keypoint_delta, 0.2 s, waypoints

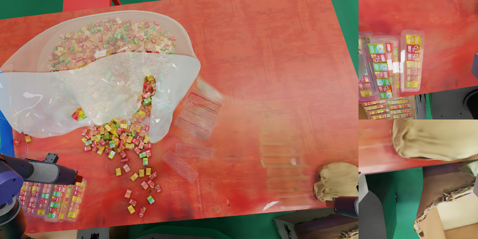R 426 746 -29, 0 100 2, 100 0 -4, 90. L -392 707 47, 0 100 -3, 99 0 -11, 90. Camera 853, -6 95 30, 100 7 0

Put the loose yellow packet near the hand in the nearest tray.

R499502499500500500500500500 L568501513499500497500500506
